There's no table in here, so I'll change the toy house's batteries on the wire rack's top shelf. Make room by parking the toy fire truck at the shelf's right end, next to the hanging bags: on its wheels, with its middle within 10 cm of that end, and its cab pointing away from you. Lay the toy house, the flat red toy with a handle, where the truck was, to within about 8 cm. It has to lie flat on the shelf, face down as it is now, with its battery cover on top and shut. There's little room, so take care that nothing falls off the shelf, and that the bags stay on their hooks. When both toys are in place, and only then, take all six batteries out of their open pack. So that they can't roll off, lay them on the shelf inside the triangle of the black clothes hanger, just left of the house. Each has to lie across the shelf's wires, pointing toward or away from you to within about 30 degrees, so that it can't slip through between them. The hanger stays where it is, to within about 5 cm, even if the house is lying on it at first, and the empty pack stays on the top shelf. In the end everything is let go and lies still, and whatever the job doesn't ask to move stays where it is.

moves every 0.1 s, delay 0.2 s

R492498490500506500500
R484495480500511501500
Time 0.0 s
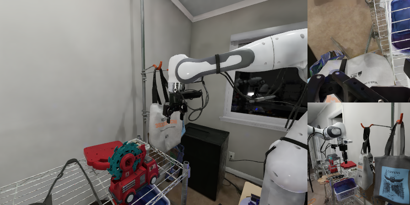C510 R528557414501600506413504451088e626490342

R476492469499517501500
R470489461499520502500
R474489465498518502500
R474489464497519501500
R474489464496520501500
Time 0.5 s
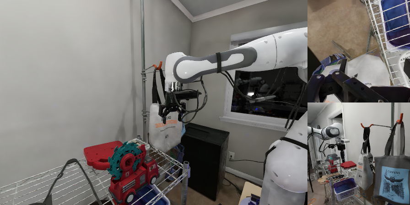C510 R522556407500600507406503465088e625490341

R477490468496518500500
R475490466496519500500
R473489464496520500500
R476490467496518500500
R475490465496519500500
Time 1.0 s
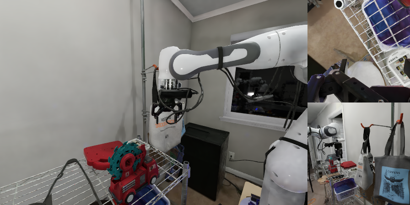C510 R513553395499600507401500487088e623490340

R474489463496520500500
R477490467496518500500
R475489464496519500500
R474489463496521500500
R477489466496518500500
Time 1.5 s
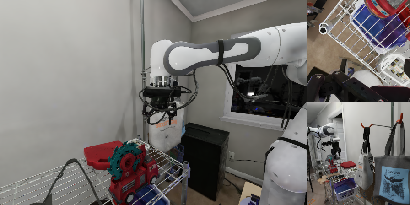C510 R503550382499600506401498512088e618490342

R475489465496519500500
R474489464496520499500
R477490468496518499500
R475489467496519499500
R474489467497520499500
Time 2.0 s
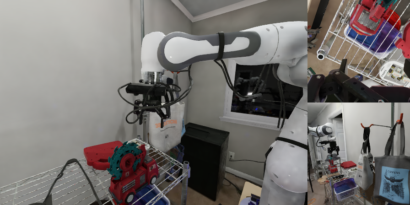C510 R494547369497600504406496535088e613490344

R477490471498518498500
R477491472498517498500
R478492474499517498500
R479492477499516498500
R482493480499513498500
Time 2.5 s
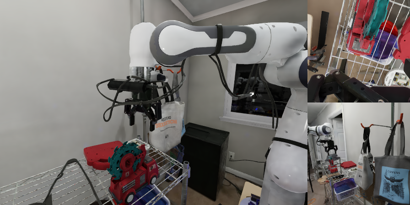C510 R485545357497600501416497555088e607491349

R485496484499511498500
R488498487499510498500
R490499490499508498500
R492499491499507498500
R494498492500506499500
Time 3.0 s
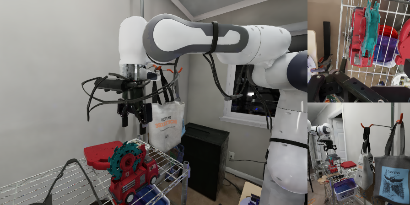C510 R480544351497600501424498565088e601492352

R494498492500506499500
R495498492500506499500
R495498493501505499500
R496498496501504499500
R498498498501503499500
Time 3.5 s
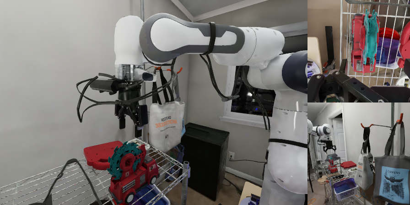C510 R478545348497600500429498570088e599492354

R499498500
R499497500
R499497500
R500497500
hold
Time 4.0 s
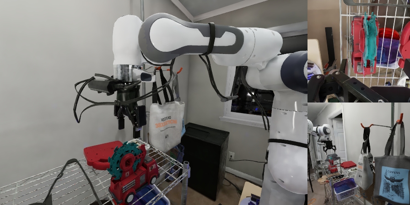C510 R477545347497600500430498572088e598493354

hold
hold
hold
hold
hold
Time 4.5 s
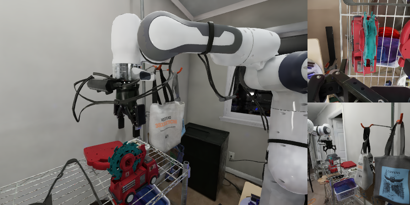C510 R477544347498600500431499572088e597493355

hold
R500510499500499500473
R499520498500499500473
R499532498500499500475
R498539498500499500485
R497539499500499502495
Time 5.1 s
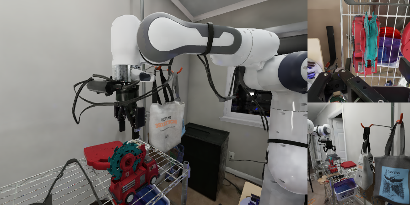C510 R477546347499600500430500572071e596493355

R497534500
R497523501
R498519501
R498516502
R498516502
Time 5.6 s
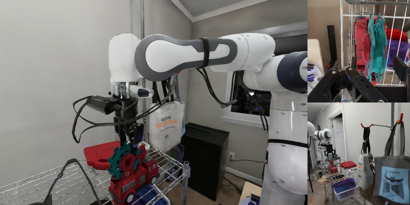C510 R477557346501600500430501571060e596493355

R499515503
R499515503
R499514503
R499514504
R499512504
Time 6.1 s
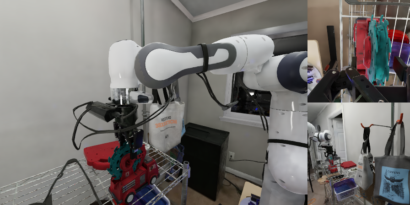C510 R477562345501600500429501571060e596493355

R499509504
R499506504
R499504504501500503460
R499504504501500503460
R500503505501500502460
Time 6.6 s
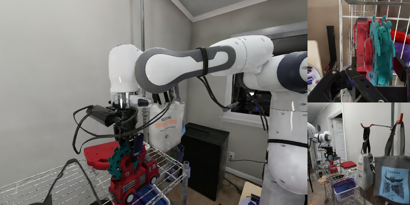C510 R477564345501600500429501571059e596493355

R502502504501500502460
R503499503501500501462
R503498502500500501472
R502498501500500500472
R501498500499500500472
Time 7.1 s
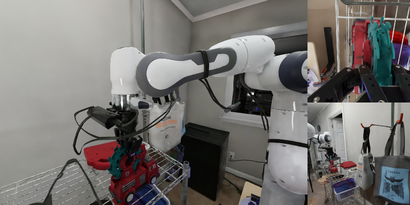C510 R476565346499600501430499571029e597493355

R500498499
R499498498
R499498498
R499498498
R499498498
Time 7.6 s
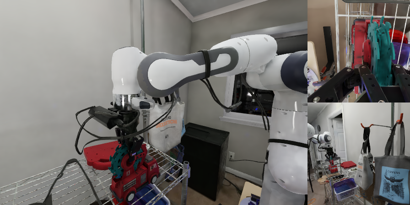C510 R477565347499600501430498571029e598493354

R499498498
R499499498
R499499499
R499499499
hold
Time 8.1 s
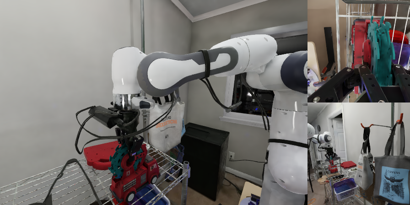C510 R477565347498600500430499571029e598493354

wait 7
R501491501500496500490
R503482502500493500490
R511481508500486500490
R520483514501480499490
R528489520502476498490
R533493524502475498490
R536499525503474497490
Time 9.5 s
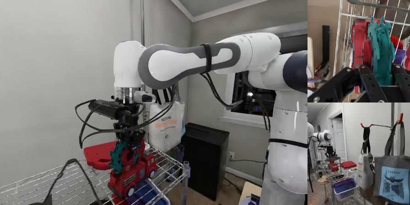C510 R477560348496600499420498560029e600492353

R538501525503474497490
R538503525503474498490
R538503524503474498490
R538503524503474498490
R538503524503474499490
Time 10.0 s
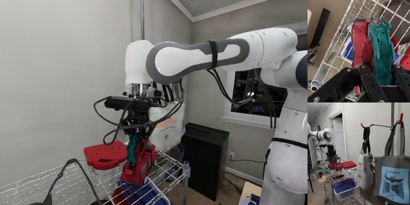C510 R485558355497600498404498529029e607491349

R538504523502473499490
R537504523502473499490
R536504522502473499490
R536505521502474499490
R535505520502474499490
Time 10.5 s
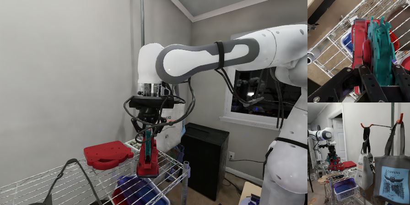C510 R494558364498600499400498494029e615490344

R535506519502473499490
R534506519502473499490
R534507518501473499490
R532508517501475499490
R529509514501477499490
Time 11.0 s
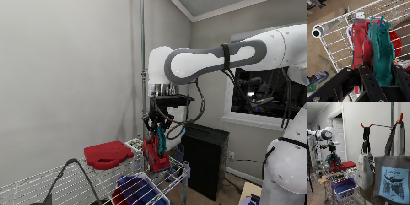C510 R503559372498600500408498461029e621490341

R526509511501481500490
R519507507501487500490
R514509504501491500490
R510511502501494500490
R508513502501495500490
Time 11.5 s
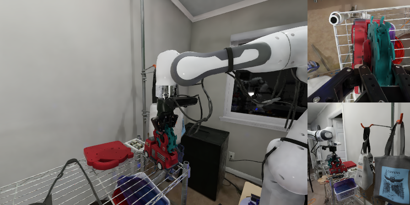C510 R511560377499600500421499438029e626491339

R507514502501495501490
R506514503501495501490
R506513503501496501490
R506510503501497501490
R505507502
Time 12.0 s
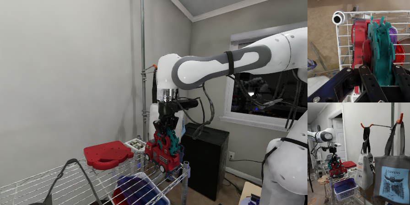C510 R512564377500600499425499434029e626491339

R505505502
R504503501
R504503501
R504503501
R503502501
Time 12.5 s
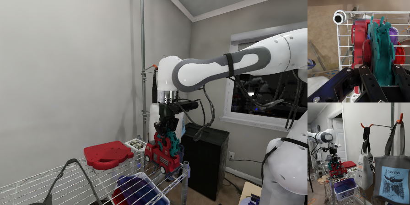C510 R513565378500600499426499433029e627491339

R503502501
R501501501
hold
hold
hold
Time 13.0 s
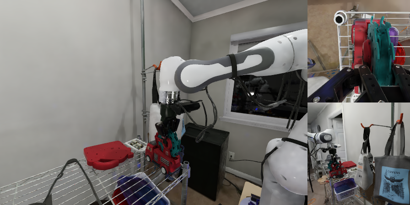C510 R514566377498600500426499433029e629491338

hold
hold
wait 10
R499501500500500500526
R499500500500500500526
R500500500500500500526
